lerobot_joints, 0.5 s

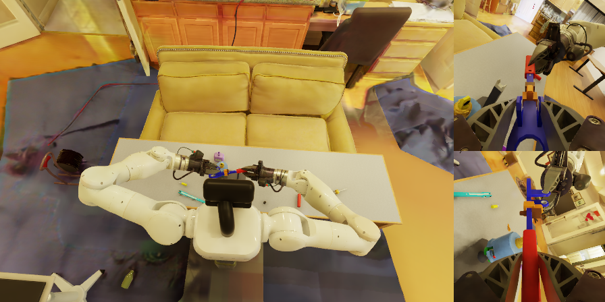R joints 76 10 -107 -117 -12 -40 7, 334 -69 414, 25 93 -27, 48 12 87, 15. L joints 140 21 -105 -111 -95 -1 -50, 315 66 439, 2 -94 -35, -84 -21 51, 26. Camera -164 -8 1500, 49 3 -87, 6 -100 0
{"right_j1.pos": 75.7, "right_j2.pos": 10.2, "right_j3.pos": -107.4, "right_j4.pos": -117.1, "right_j5.pos": -12.0, "right_j6.pos": -40.3, "right_j7.pos": 6.5, "right_grip.pos": 18, "left_j1.pos": 139.7, "left_j2.pos": 20.8, "left_j3.pos": -105.2, "left_j4.pos": -111.5, "left_j5.pos": -94.5, "left_j6.pos": -1.2, "left_j7.pos": -49.7, "left_grip.pos": 31}

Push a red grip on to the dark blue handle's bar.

{"right_j1.pos": 76.7, "right_j2.pos": 12.0, "right_j3.pos": -108.2, "right_j4.pos": -118.9, "right_j5.pos": -12.3, "right_j6.pos": -38.1, "right_j7.pos": 8.5, "right_grip.pos": 0, "left_j1.pos": 139.8, "left_j2.pos": 20.8, "left_j3.pos": -105.3, "left_j4.pos": -111.3, "left_j5.pos": -94.5, "left_j6.pos": -1.4, "left_j7.pos": -49.9, "left_grip.pos": 0}
